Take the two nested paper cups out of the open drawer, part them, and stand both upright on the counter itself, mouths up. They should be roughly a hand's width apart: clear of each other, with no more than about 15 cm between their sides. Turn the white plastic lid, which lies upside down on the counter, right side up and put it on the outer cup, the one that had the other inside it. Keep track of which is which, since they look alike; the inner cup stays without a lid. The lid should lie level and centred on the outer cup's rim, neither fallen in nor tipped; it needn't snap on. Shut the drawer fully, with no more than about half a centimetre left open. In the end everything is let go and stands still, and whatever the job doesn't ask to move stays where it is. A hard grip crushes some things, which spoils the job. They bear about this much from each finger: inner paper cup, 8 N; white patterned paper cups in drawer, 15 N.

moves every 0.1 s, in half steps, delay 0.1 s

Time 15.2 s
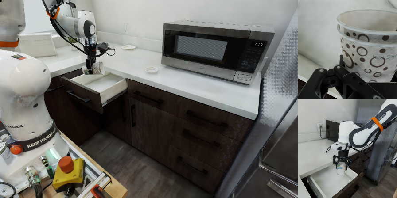C533 R408602480492600499507500400072e418472380

R501500504
hold
hold
hold
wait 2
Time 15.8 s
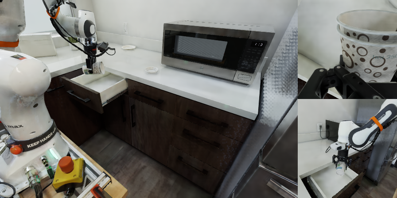C533 R408602480491600499507500400072e418472380

hold
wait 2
R529490506502500490500
R557480513503498482500
R584470517504498472500
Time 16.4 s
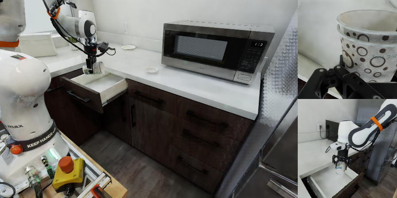C533 R410601481493600500508500400072e419473381

R573472511504500474500
R575468511504500472500
R575464509505500470500
R585458511505502466500
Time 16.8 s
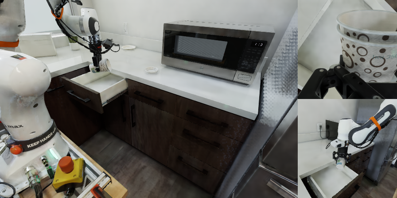C533 R421599484502600501510501400072e419473380

R568464508504502472500
R570462509505502470500
R575462509505502468500
R585458513505502464500
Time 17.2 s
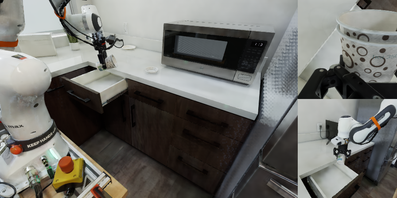C533 R434594486516599503511501401072e419472380

R567464510506502473500
R567464510506502471500
R573462509507502469500
R583458511507502465500
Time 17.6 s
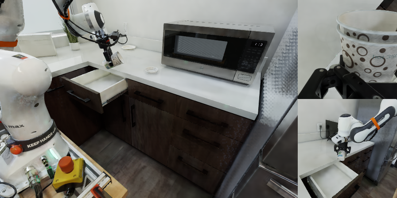C533 R444591488527596505512502401072e420472380

R564464508506502473500
R566466506506502473500
R572468503506500471500
R585468501507500465500
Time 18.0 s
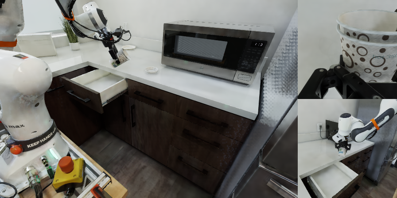C533 R457586490541591507513502401072e420472380

R590472493507500465500
R591476490509500465500
R589480487509500465500
R584490478511498467500
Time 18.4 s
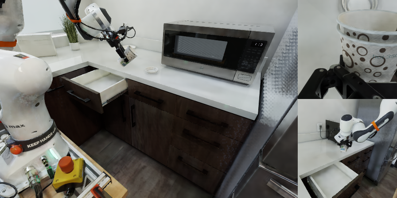C533 R472582489556583508513501401072e421472380

R581498474511498469500
R578504469510496471500
R548506477511496479500
R546508477511494481500
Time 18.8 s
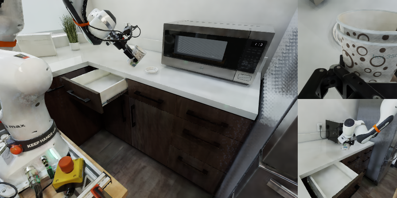C533 R487581484568572509513500401072e422472379

R548510475511494479500
R561510471512494476500
R544512476511494481500
R546516475511494483500
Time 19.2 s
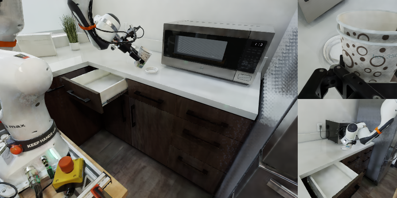C533 R498582479577563511514500401072e423472379

R550514475511492481500
R561514471512492477500
R544516476509492483500
R544518474509492483500
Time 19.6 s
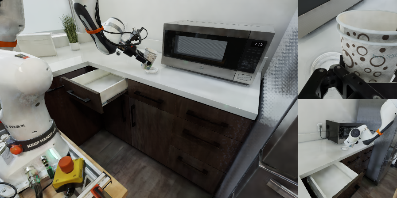C533 R509582475584553513515500401072e425473380

R549518473509492483500
R561516469509492479500
R549516473509494483500
R551516469509496481500
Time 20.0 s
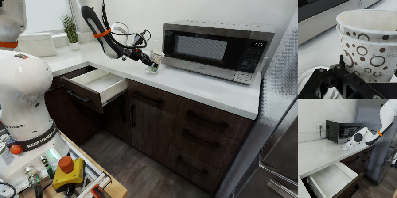C533 R519583470588544516517500402072e427475382

R555514470509496479500
R564514467510494477500
R549516473509494483500
R546520475508494485500
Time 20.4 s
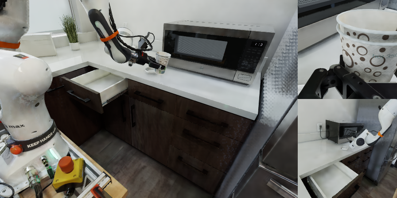C533 R530584465593533517518500402072e429477384

R540518480508494485500
R535518485508494485500
R530520488506494487500
R523520493505494491500
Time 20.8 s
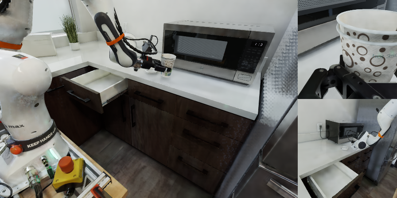C533 R537585461595525517518500402072e431480386

R512524500507494495500
R503526505506494499500
R497528508506494501500
R495528507506494501500
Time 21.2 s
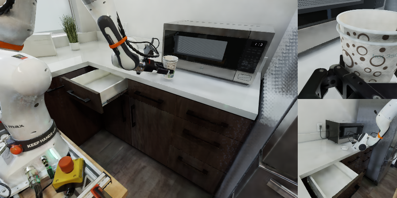C533 R539587460596522517518499402072e432482388

R493530507506494501500
R493530507506494501500
R493526507504494503500
R493520509504494503500
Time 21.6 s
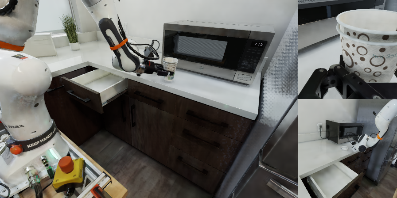C533 R540590460596522517518499402072e433483390

R491514509506494503500
R491510509506494503500
R491510507506494503500
R491510507506494503500
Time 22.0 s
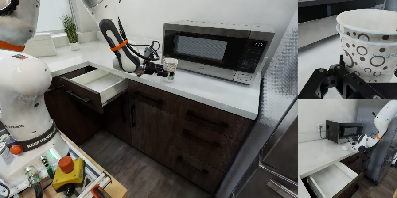C533 R540590461596521518518500402072e433484390

R489512504504494503500
R491510503
R492508499
R492506499
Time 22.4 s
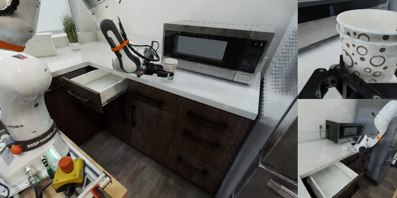C533 R539591461596521520520502402072e433484391

R494502497
R496500497
R496498497
R496498497
R496498497
R496498497
hold
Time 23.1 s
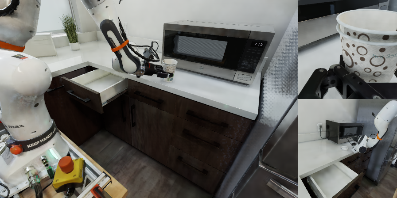C533 R539592461595522521521502402072e433484391

hold
hold
hold
hold
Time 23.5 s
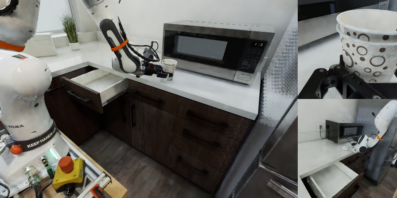C533 R538592461595523521521502402072e433484390

hold
hold
R502498502500500498515
R502498502500500498515
R502498502500500498514
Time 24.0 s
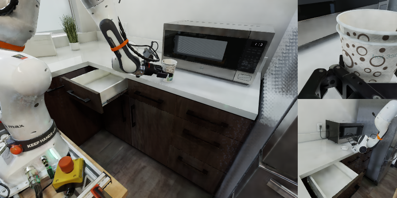C533 R538592461595523521521502402078e433484390

R502498502500500498505
hold
hold
hold
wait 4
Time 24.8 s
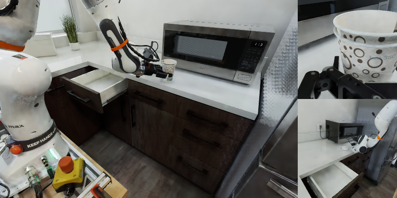C533 R538592461595522521521502402087e433484390

hold
hold
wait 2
R473498494500502502500
R443494487499502504500
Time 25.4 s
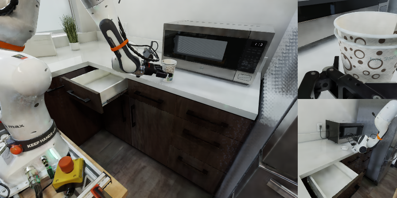C533 R538591461595522521521502402087e432483390

R432492484
R421480474500506514500
R422468466501510520500
R438452466501516535500
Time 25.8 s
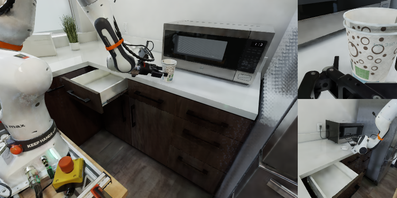C533 R529590462595524521521503402087e430480387

R450442468499516544500
R462436472498516552500
R467434475500516555500
R471438475499514557500
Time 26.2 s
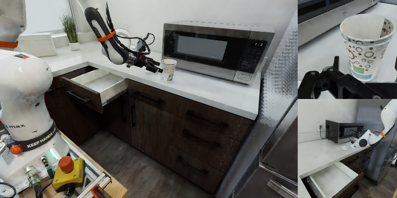C533 R524582459590542513511508401087e427473378

R472444482501512557500
R477450488501512557460
R483452493502510555460
R491452503504510555462
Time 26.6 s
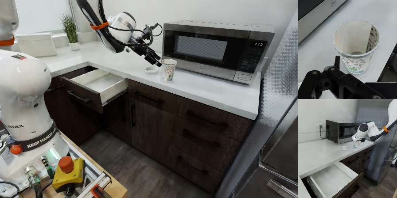C533 R521574456576565505498509400075e427467368

R500454510504508553472
R510456516506508554481
R518460517506508552491
R524468516504510551500
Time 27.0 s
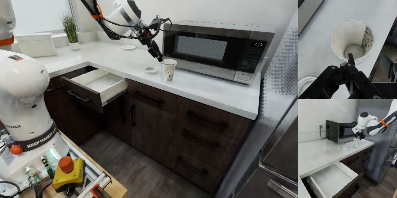C533 R522568456557582501488510401046e428466365

R526476518504510551500
R531492525504510551500
R536506530504508551500
R540518532505508547500
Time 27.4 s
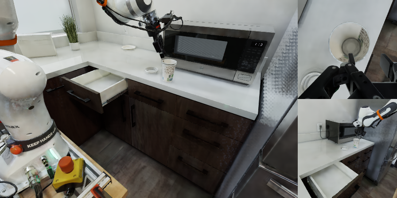C533 R525565455534594499478507403046e431468367

R541524535504506543500
R537524536504506537500
R527516534504502527500
R523510534507500521500
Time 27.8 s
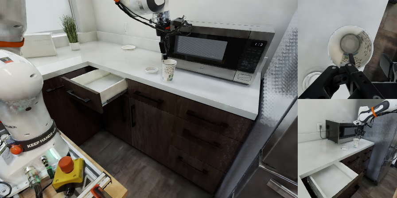C533 R529568456517599497471502404046e438473372

R520508531507500521500
R518506529507500523500
R522506526507500523500
R524508526509502524500
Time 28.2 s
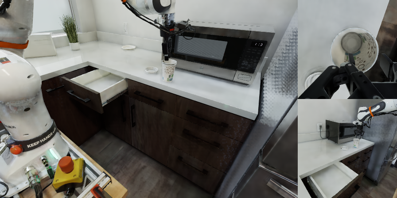C533 R530570457509600497469500405046e442476375

R522506528507500519500
R516502527508498513500
R510500526509496509500
R506496525509496507500
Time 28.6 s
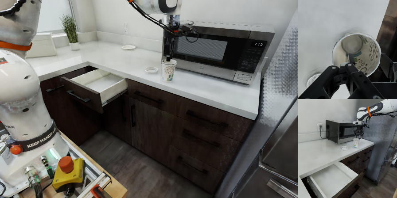C533 R532571457503600496467498406046e446480377

R503494521507494505500
R503494519507494505500
R504496515505496505500
R505498509
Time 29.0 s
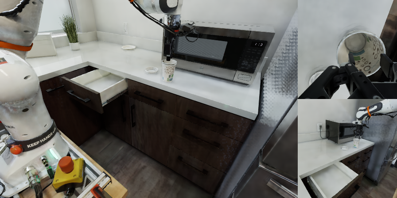C533 R532571459501600499468499405046e447481378

R503502505
hold
hold
hold
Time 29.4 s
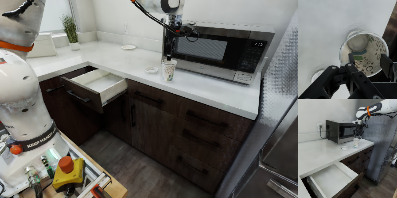C533 R533571460500600500469500405046e448482379

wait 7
R500506500
R500514502
R500522502
R500530502
R500536502
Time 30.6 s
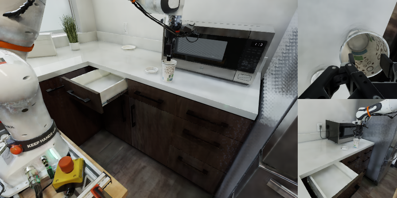C533 R533572460499600499469499405046e448483379

R499538504
R501536504
R503532507
R503530507505500495500
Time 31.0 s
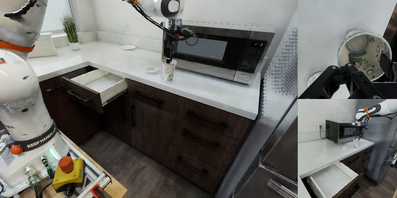C533 R532576460498600498469497405046e449483380

R503528507505500495500
R501528506
R501528504
R501522504
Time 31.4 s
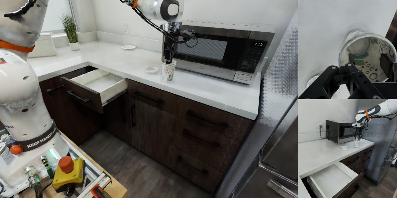C533 R532579460499600499469498405046e449484380

R503516507
R501514504
R501514504
R501514504
R501514504
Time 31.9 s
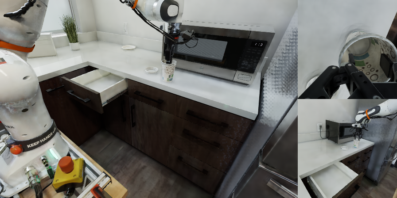C533 R533579460499600499469499405046e449484380

R501514504
R500510500
R498510498
R496508497
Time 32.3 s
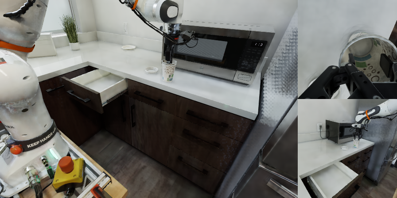C533 R533580461500600500469500405046e449484380

R496508497
R496506497
R498506498
R498506500
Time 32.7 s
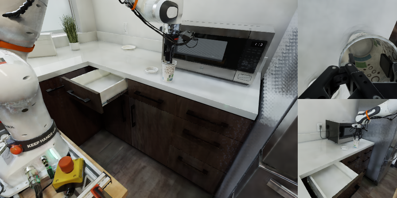C533 R533580461500600501469501405046e448483379

R498506500
R498504500
R498504500
R498504500
R498504500
R498504500
R498504500
R496486497
R496466497
R495434495
R495402495
R493370493
R495352493
R495346493
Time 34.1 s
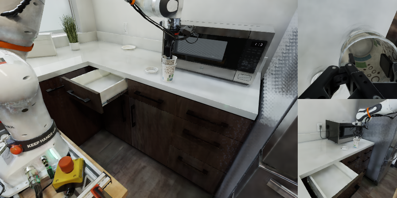C533 R532569461501600502469502405046e447481378

R497350491
R499390492
R503428490
R503460490494502501500
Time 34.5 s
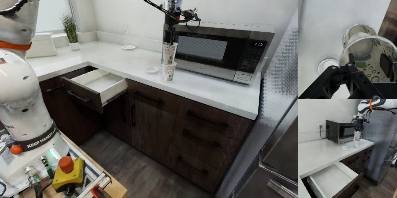C533 R532553461501600503470503405046e445478376

R506476489494502501500
R505478491494502501500
R507478491
R509480493
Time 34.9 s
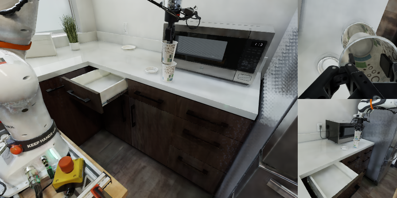C533 R531552460500600501470501405046e445478376

R509484497
R508492499
R504498503
hold
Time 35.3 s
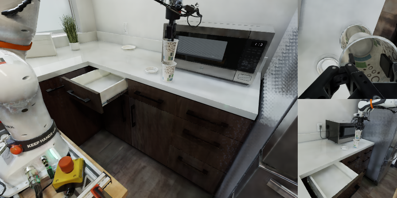C533 R532550460500600500469500405046e446479376

hold
hold
hold
hold
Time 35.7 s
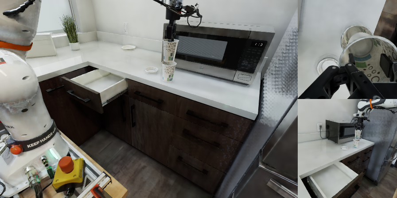C533 R532551460500600500469500405046e447480376

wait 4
R523498483502516500500
R550498467502532500500
R550498467502530500500
R562498463502536500500
R568502464502542502500
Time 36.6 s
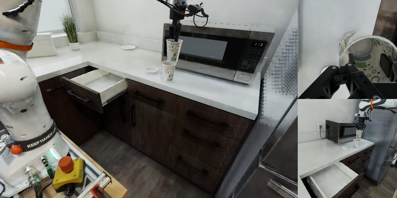C533 R539550454501600500456500410046e448480375

R554504478502534502500
R560506477502538502500
R566506478504542503500
R553506486504534503500
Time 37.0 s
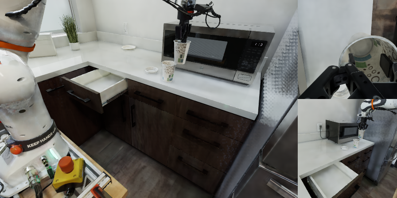C533 R547550448502600498441500419046e452482375

R557520484504538503500
R559536483504542503500
R546536491504534503500
R548550489506536503500
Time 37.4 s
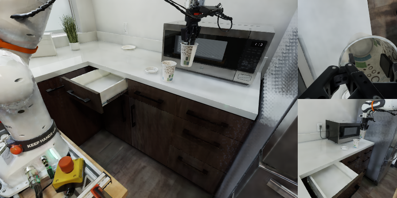C533 R555552443501600498427500432046e456486376

R550558489506538503500
R546554493506534501500
R552562492506538499500
R556570492507540497500
